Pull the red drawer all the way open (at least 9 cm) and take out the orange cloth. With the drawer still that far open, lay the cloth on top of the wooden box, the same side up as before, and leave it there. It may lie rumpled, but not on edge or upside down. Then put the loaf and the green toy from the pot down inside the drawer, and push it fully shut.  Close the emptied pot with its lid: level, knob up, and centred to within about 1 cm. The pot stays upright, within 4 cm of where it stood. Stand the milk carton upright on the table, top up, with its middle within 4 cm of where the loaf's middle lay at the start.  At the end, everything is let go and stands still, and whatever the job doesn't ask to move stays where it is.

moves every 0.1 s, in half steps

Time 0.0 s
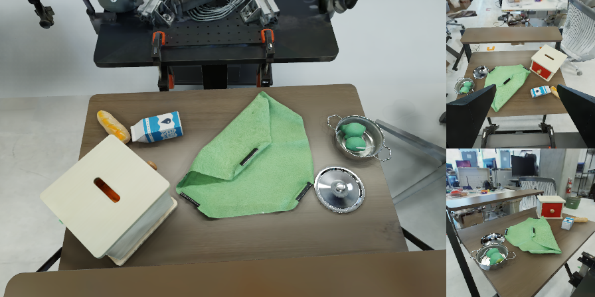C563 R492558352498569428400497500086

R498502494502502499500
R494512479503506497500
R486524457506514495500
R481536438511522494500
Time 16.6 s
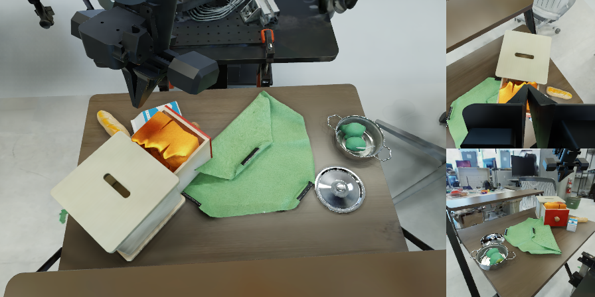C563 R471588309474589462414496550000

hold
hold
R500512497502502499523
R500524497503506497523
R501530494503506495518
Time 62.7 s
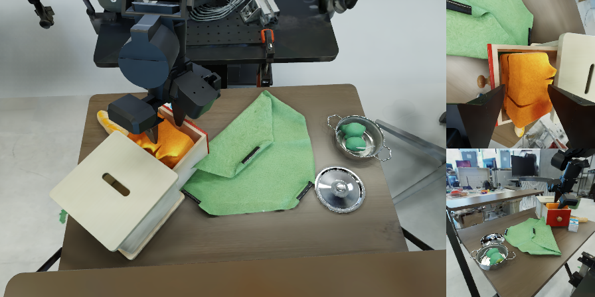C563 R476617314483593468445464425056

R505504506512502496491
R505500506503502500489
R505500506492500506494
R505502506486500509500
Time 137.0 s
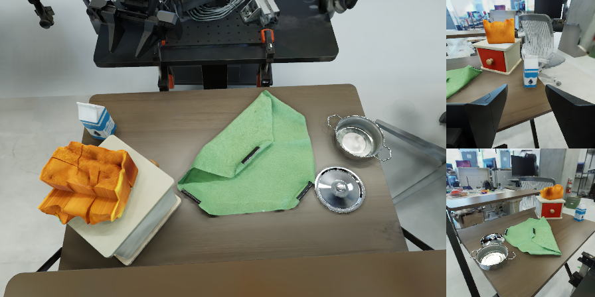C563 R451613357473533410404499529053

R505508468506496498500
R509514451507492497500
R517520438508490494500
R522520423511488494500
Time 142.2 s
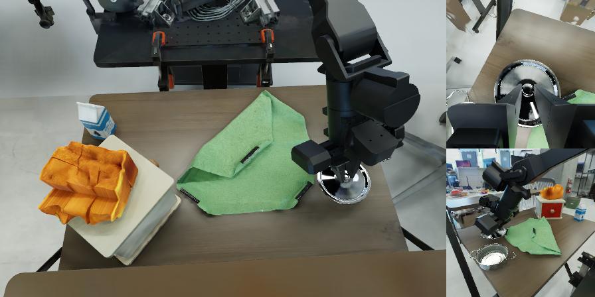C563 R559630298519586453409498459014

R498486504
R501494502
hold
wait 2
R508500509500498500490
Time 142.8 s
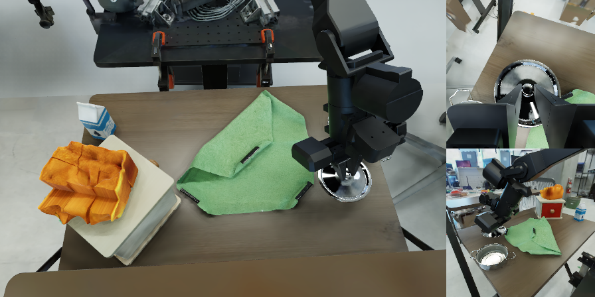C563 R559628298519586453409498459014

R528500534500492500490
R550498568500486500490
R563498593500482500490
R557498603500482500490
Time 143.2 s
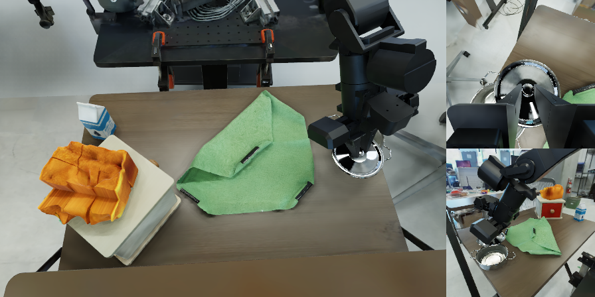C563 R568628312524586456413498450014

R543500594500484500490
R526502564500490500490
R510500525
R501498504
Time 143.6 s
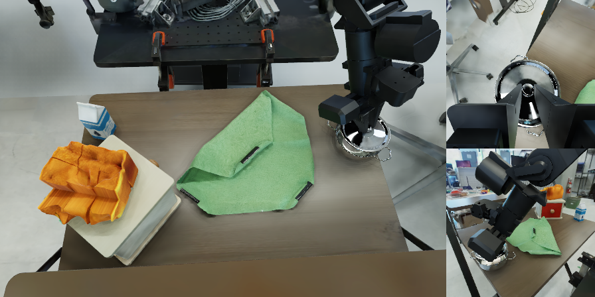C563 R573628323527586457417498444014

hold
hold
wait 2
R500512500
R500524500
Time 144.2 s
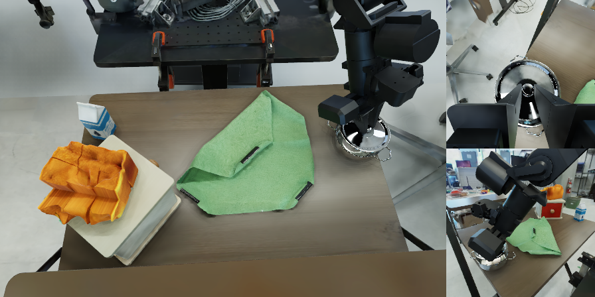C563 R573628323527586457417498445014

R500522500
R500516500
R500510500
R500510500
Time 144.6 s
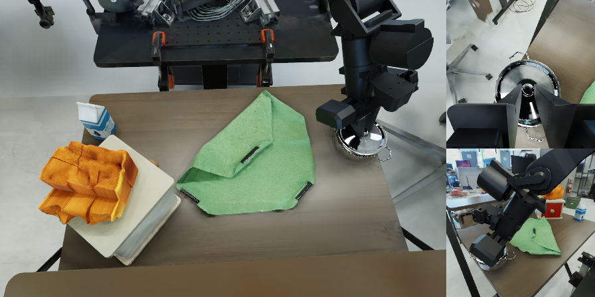C563 R573631323527586457417498445014

R500506500500500500514
R500502500500500500513
R500500500500500500512
hold
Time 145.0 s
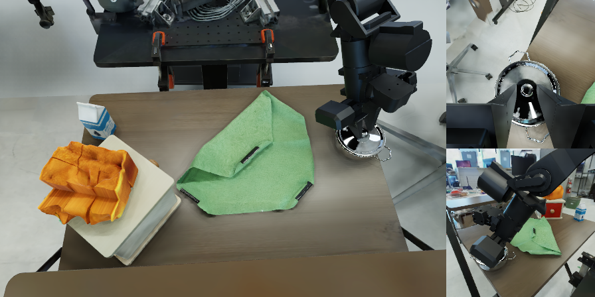C563 R573632323527586457417498445028

hold
hold
hold
R497490503500500500520
R497478505500500500520
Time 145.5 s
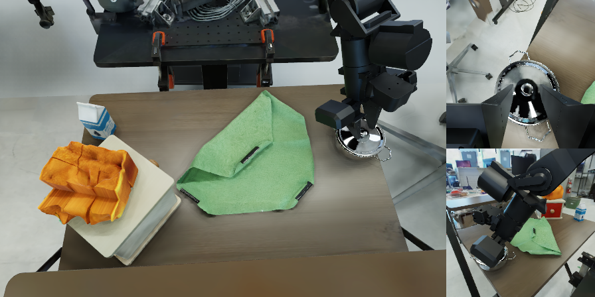C563 R573632323527586457417498445037

R495472507500500500511
R495470507
R497478505
R497480505500500500521
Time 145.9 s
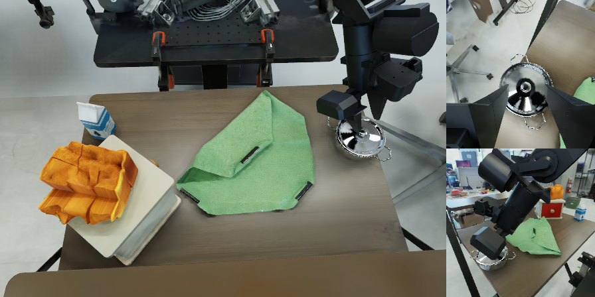C563 R572626324527586457417498445049

R495474507500500500521
R495472507500500500510
R495470507
R497478505
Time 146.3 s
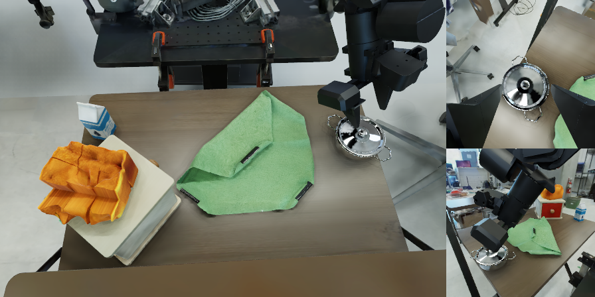C563 R572621325527586457417498445068

R497490503
hold
hold
hold
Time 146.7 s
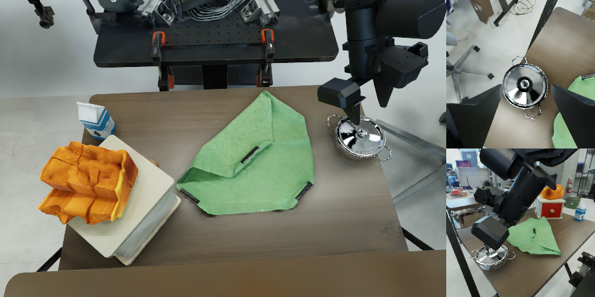C563 R571620326527586457417498445068

hold
hold
hold
hold
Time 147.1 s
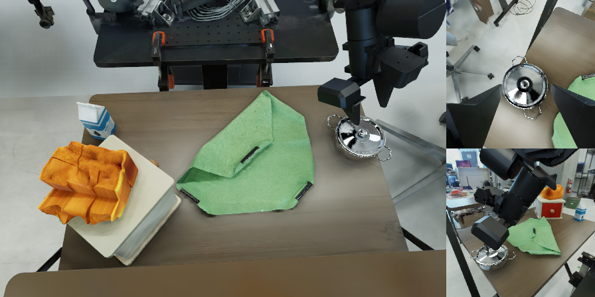C563 R571620326527586457417498445068

hold
hold
hold
hold
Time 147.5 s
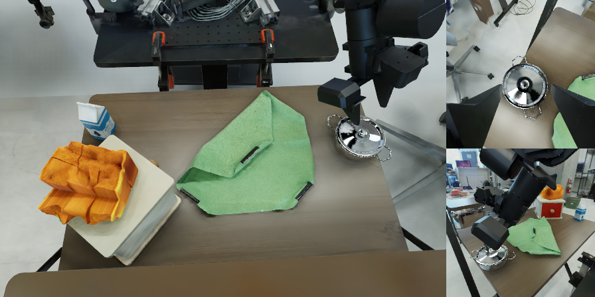C563 R571620326527586457417498445068

hold
hold
hold
hold
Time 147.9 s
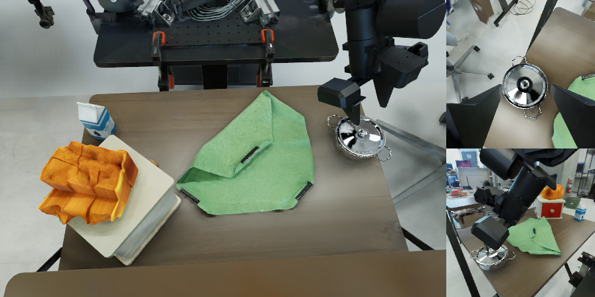C563 R571620326527586457417498445068

done
